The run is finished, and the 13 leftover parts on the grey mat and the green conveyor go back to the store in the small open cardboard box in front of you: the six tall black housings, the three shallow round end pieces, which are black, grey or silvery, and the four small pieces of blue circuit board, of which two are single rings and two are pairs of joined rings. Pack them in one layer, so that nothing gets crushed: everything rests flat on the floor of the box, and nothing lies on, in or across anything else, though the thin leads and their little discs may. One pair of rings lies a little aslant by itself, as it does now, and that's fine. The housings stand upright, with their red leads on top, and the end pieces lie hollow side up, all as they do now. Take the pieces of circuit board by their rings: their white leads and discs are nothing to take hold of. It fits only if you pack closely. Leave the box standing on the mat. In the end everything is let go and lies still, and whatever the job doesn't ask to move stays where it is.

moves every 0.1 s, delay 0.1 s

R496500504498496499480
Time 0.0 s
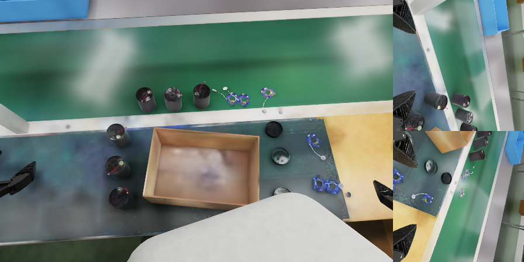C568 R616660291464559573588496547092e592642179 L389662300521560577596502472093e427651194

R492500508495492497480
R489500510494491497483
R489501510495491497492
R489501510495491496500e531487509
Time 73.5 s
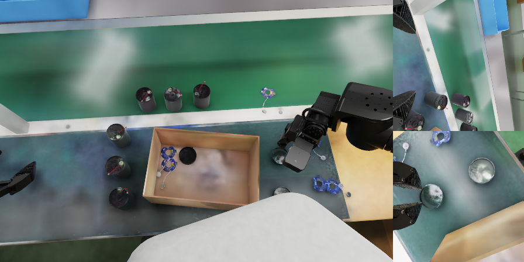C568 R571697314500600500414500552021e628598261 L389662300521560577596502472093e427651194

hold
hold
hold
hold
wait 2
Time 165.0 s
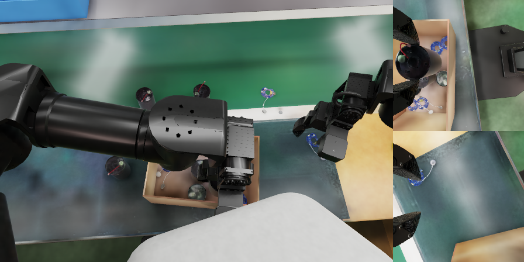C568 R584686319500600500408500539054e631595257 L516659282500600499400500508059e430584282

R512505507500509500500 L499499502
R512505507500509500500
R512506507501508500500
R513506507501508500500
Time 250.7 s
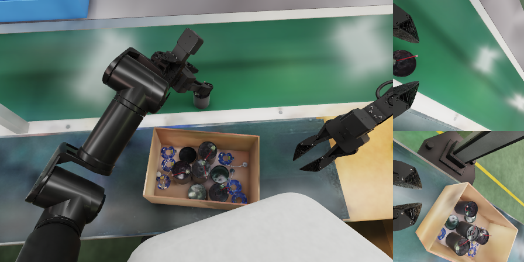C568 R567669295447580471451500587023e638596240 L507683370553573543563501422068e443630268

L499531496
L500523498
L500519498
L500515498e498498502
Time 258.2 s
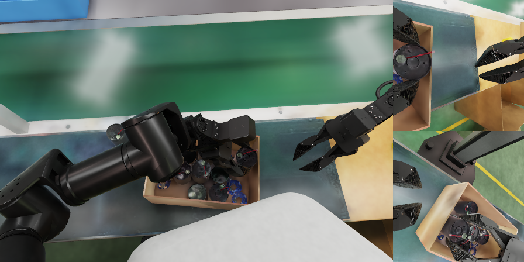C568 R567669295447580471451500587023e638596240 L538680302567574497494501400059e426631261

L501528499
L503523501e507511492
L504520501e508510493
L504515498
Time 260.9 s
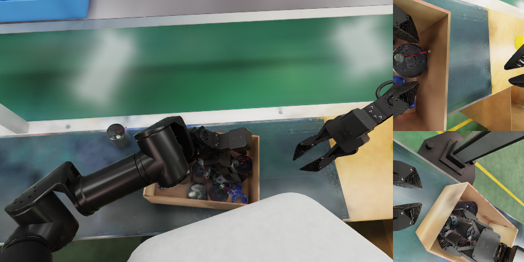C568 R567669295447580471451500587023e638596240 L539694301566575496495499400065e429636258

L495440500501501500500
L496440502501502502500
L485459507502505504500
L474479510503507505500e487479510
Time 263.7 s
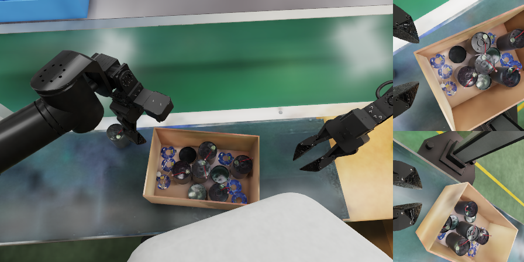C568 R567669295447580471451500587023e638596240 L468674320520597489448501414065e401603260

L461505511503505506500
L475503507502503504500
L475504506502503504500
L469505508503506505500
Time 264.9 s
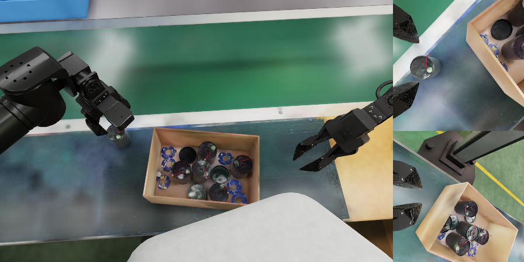C568 R567669295447580471451500587023e638596240 L440680328503600498433501426065e396600255

L491502502
L494502501
L493502502501501501500
L493502502
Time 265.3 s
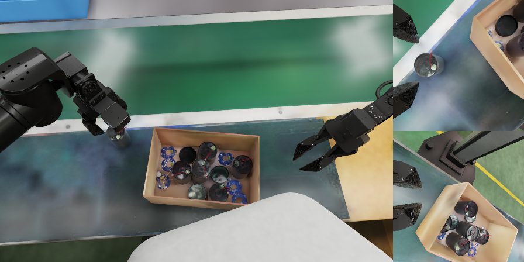C568 R567669295447580471451500587023e638596240 L438680328501600499432500427065e395600255

L493501501
L494501501500500501500
L497500501
hold
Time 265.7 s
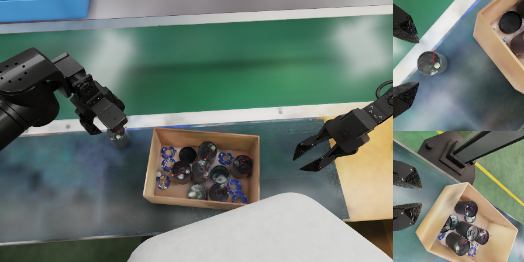C568 R567669295447580471451500587023e638596240 L436681329500600500432500427065e395600255

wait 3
L499513500500500500509
L498526500500500500509
L499532498500501500508
L500528497
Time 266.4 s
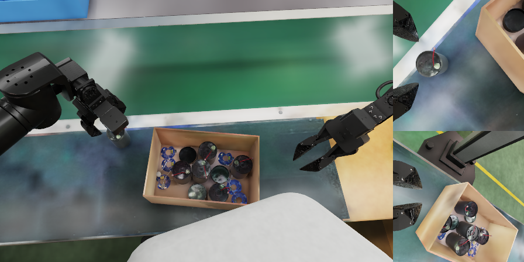C568 R567669295447580471451500587023e638596240 L435687330500600501431501427071e396601255

L500521498
L500517498
L500515499
L500513499
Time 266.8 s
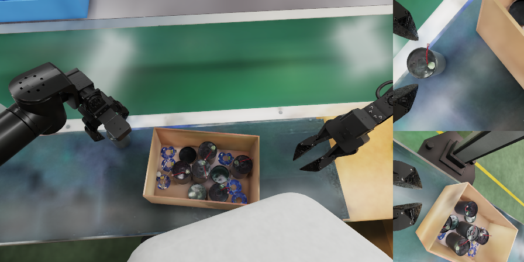C568 R567669295447580471451500587023e638596240 L435695329500600501431501428074e397604256

L500510499
L501508499
L501507499
L501507499
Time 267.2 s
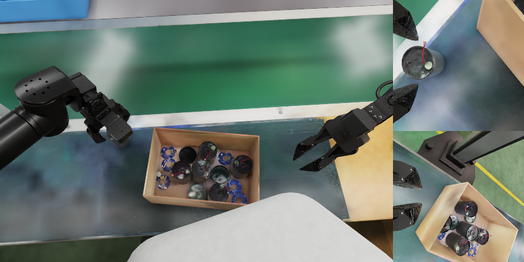C568 R567669295447580471451500587023e638596240 L435698329500600501431501428074e398605256

L500505499
L500505499
L501506499
L501505499
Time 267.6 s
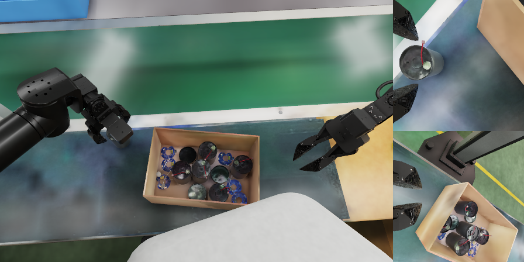C568 R567669295447580471451500587023e638596240 L435700329500600501431501428074e399606257

L501503499
hold
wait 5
L500500500500500500494
L500500500500500500494
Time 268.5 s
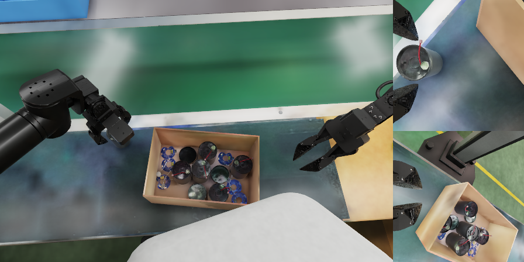C568 R567669295447580471451500587023e638596240 L435701329500600501431501428074e399606257

L500500500500500500488
L500500500500500500488
L500500500500500500488
L500500500500500500488
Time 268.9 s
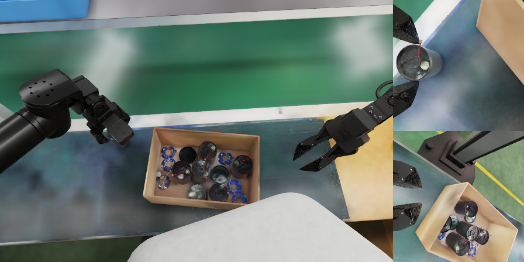C568 R567669295447580471451500587023e638596240 L435701329500600501431501428062e399606257

L500500500500500500488
L500500500500500500488
L500500500500500500494
L500500500500500500494
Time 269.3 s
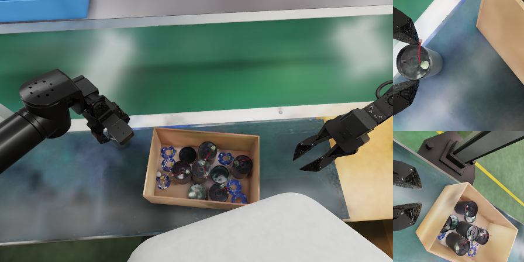C568 R567669295447580471451500587023e638596240 L435701329500600501431501428059e399606257

L500490499500500500494
L500480499500500500504
L503463498500505500500
L506451497501511500500
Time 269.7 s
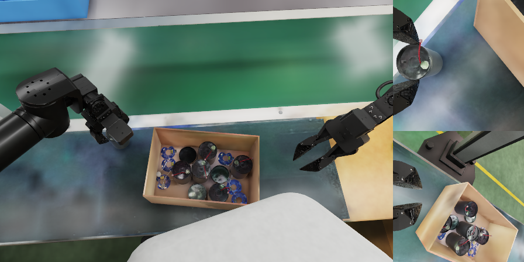C568 R567669295447580471451500587023e638596240 L435697327500600499430499429059e398604256

L513447493502514500500
L516448489501515500500
L521450484501516499500
L523452482502516499500e494491495
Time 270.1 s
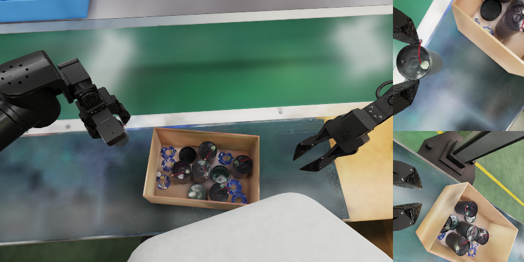C568 R567669295447580471451500587023e638596240 L441677323500600499417499444059e394598254

L527459477501516500500e495493496
L531464473501515499500
L529476473501514500500
L526484476501512500500
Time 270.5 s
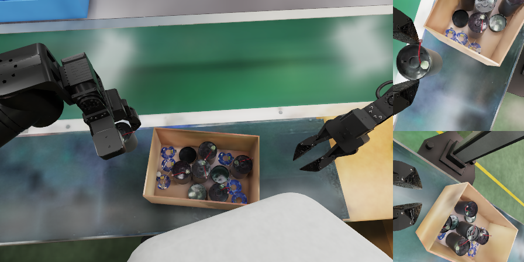C568 R567669295447580471451500587023e638596240 L452663313500600499407500464059e393595253

L525490477501510500500
L526493477501511500500
L527496475500511500500
L527498475500511500500e505493508
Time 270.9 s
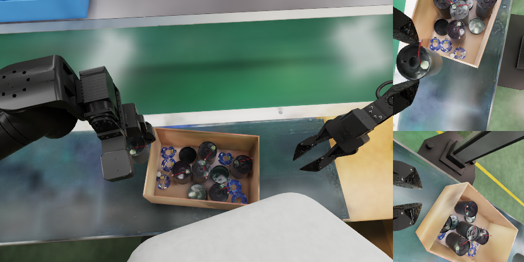C568 R567669295447580471451500587023e638596240 L462659303500600500402500478059e393594254

L527499475500511500500e505492509
L526499475501511501500
L524499476500510500500
L515499484500507500500
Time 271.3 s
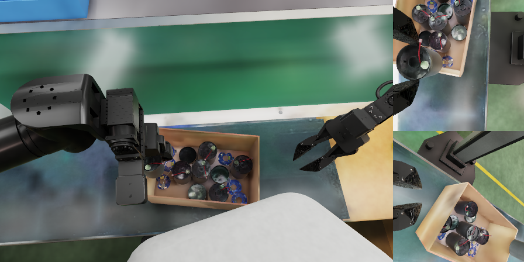C568 R567669295447580471451500587023e638596240 L473659293500600500400500493059e396593258

L512499488500505500500
L512499488500505500500e505491507
L512499487500505500500e505488508
L509499491501504501500
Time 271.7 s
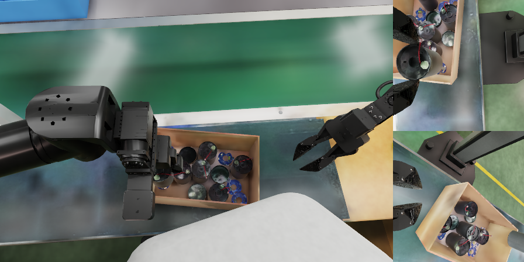C568 R567669295447580471451500587023e638596240 L479659288501600500400501501059e398592260

L508499492501504501500
L506499494500503500500
L505499495
L504499496500502500500e502489504
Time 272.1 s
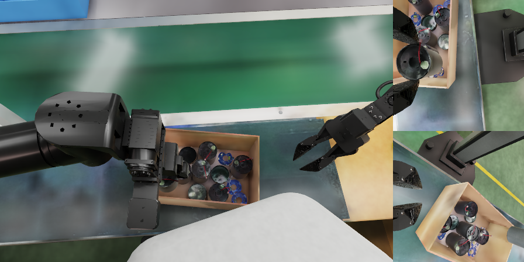C568 R567669295447580471451500587023e638596240 L482659285500600500400500505059e400591262

L504499495e502487504
L503498497501502501500
L504499496
L503499497
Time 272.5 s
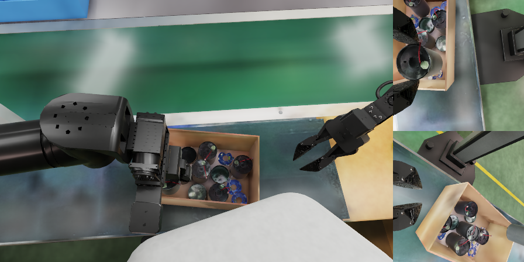C568 R567669295447580471451500587023e638596240 L483659284500600500400500507059e400588263

hold
Le500494501
Le500494501
hold
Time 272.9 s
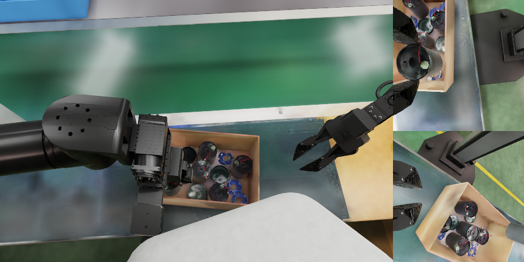C568 R567669295447580471451500587023e638596240 L484659283500600500400500508059e401587264

hold
hold
L500513501500501500500
L500527502
L500537499
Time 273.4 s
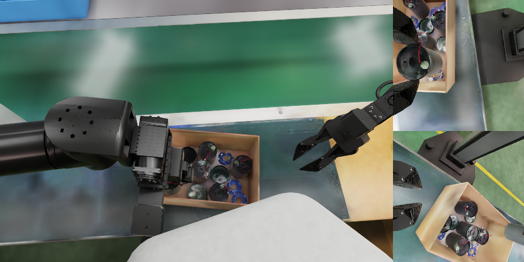C568 R567669295447580471451500587023e638596240 L484662284500600502400500509059e401588264

L499539498
L499539497
L499525498
L500525497
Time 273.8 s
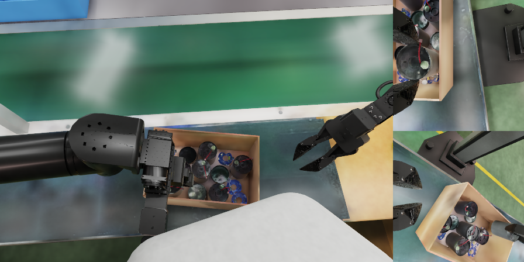C568 R567669295447580471451500587023e638596240 L484676284500600501400500509059e402594264

L501531500
L499532497e504520498
L500527498e504519498
L502523499
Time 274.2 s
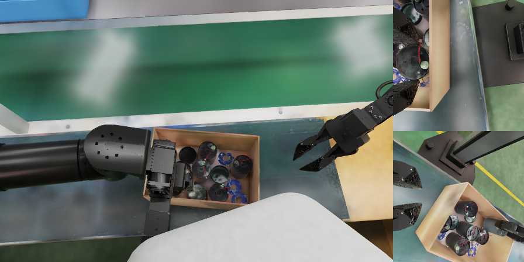C568 R567669295447580471451500587023e638596240 L484687283500600501400500509059e404600264

L503519499
L501515498
L500513499
L499511500
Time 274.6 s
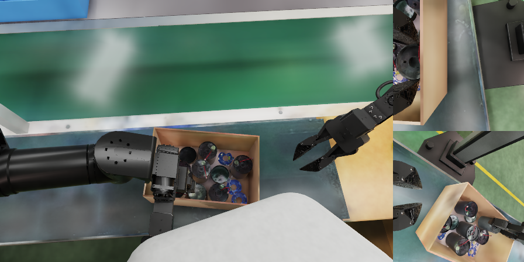C568 R567669295447580471451500587023e638596240 L485694283500600501400500509059e406604264

L499510500
L500508500
L500507500
L499505500
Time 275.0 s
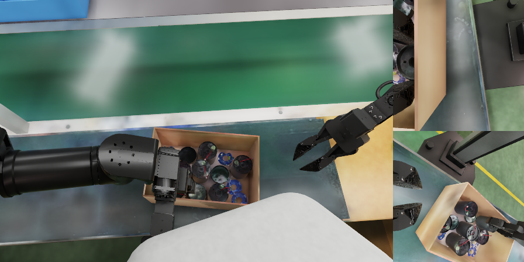C568 R567669295447580471451500587023e638596240 L485697283500600501400500509059e406605264

L499505500
L499506500
L499507500
L499504500
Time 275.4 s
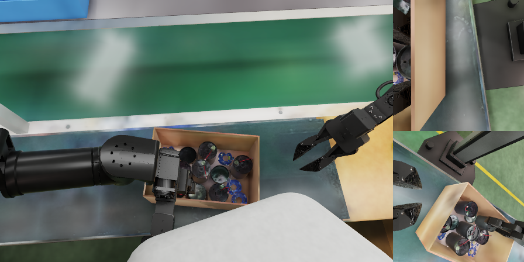C568 R567669295447580471451500587023e638596240 L485699283500600501400500509059e407606264

L499502500
hold
hold
L500501500499500500514
L500501500500500500506
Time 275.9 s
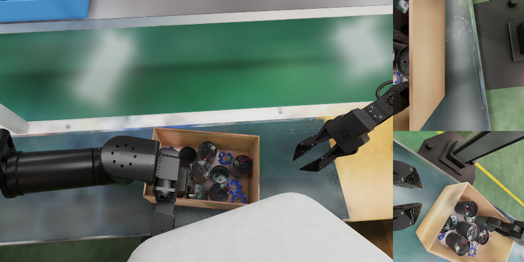C568 R567669295447580471451500587023e638596240 L485700283500600500400500509060e407606264

hold
hold
hold
hold
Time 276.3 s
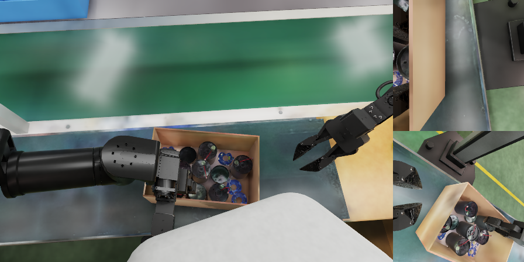C568 R567669295447580471451500587023e638596240 L485700283500600501400500509065e407606264

L500490500
L500480500
L497464503
L495453505
L497446506
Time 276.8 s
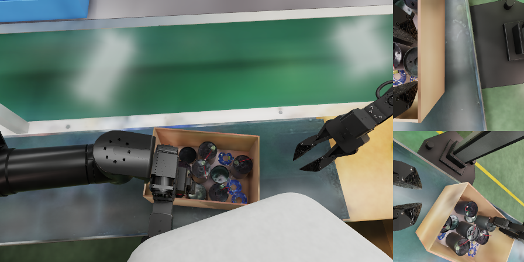C568 R567669295447580471451500587023e638596240 L484690282500600499400500509065e405602264

L499445505501499499500
L489458504501491499500e484489487
L476470504502484500500e476493477
L468486499501482500500
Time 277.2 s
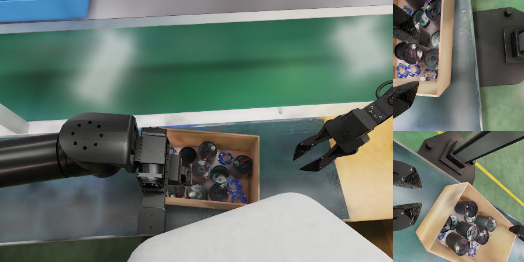C568 R567669295447580471451500587023e638596240 L481672283500600500400500500065e399595261

L465494499501484500500
L473498499500489500500
L473499498500488500500
L468499498500486500500
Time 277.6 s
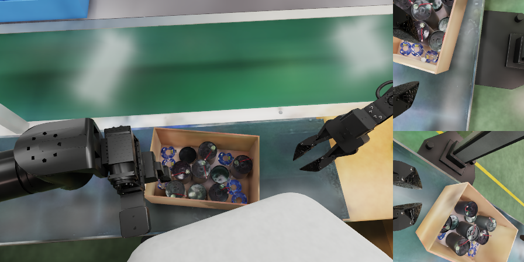C568 R567669295447580471451500587023e638596240 L469669282500600500402500480065e390593249

L474500498500489500500
L475500499500489500500
L473500498500488500500
L473500499501488500500
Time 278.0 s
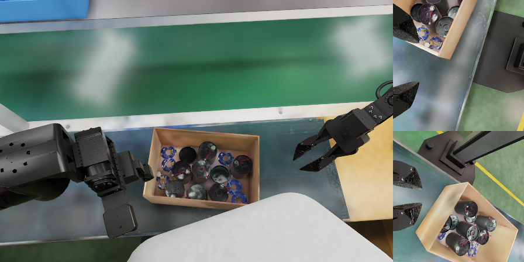C568 R567669295447580471451500587023e638596240 L458669281500600500407500464065e384591239

L485500499501493500500
L487500499500495500500
L487500499500494500500
L486500500500494500500
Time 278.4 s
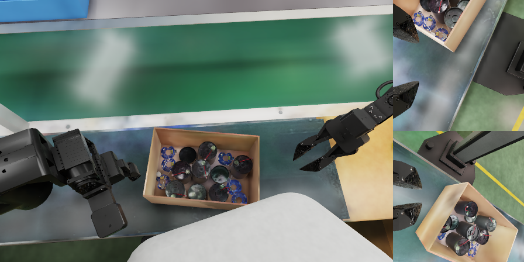C568 R567669295447580471451500587023e638596240 L451670281500600500411500454065e381590231

L489500500500495500500
L491500500500496500500
L492500500500497500500
L493500500500497501500
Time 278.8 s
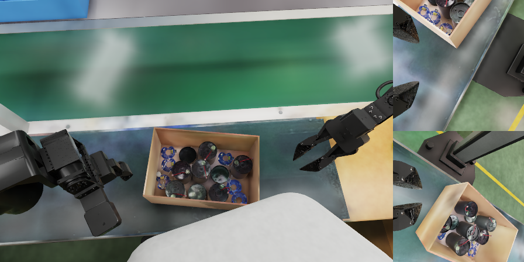C568 R567669295447580471451500587023e638596240 L447670280501600500414500448065e380589227

L494499501
L494499500500498500500
L493500500500497500500
L495500501
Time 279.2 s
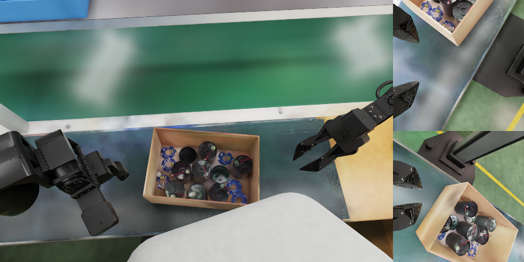C568 R567669295447580471451500587023e638596240 L445670280500600500416500446065e380589226

L498500501
hold
hold
hold
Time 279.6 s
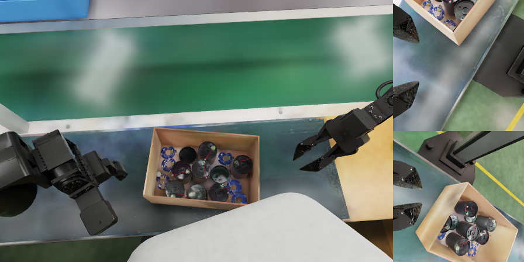C568 R567669295447580471451500587023e638596240 L444670280500600500417500445065e380588225

hold
hold
hold
hold
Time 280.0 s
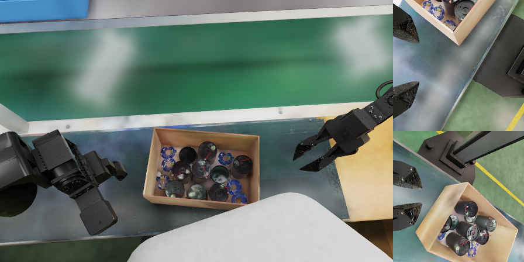C568 R567669295447580471451500587023e638596240 L444670280500600500417500445065e380588225

hold
hold
hold
hold
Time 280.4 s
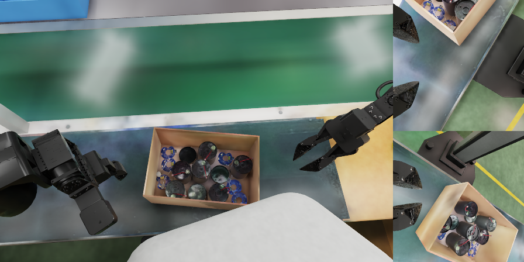C568 R567669295447580471451500587023e638596240 L444670280500600500417500444065e380588225

done
